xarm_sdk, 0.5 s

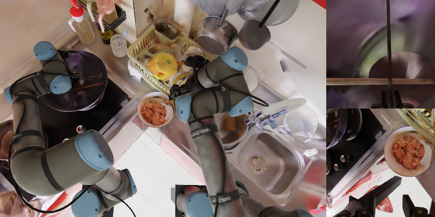R 413 -114 365, -9 49 -87, 15 -85 -50, 40. L 544 385 143, 0 0 -100, 27 -96 0, 11. Camera 103 -34 1216, 30 -4 -95, 2 -100 4
right.set_servo_cartesian([412.5, -113.8, 365.1, -150.2, 0.0, 9.9])
right.set_gripper_position(387)
left.set_servo_cartesian([544.0, 384.6, 143.0, -179.8, 0.0, 15.6])
left.set_gripper_position(103)

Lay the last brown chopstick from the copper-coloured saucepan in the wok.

right.set_gripper_position(388)
left.set_servo_cartesian([530.4, 395.5, 177.7, -180.1, 1.6, 16.7])
left.set_gripper_position(157)
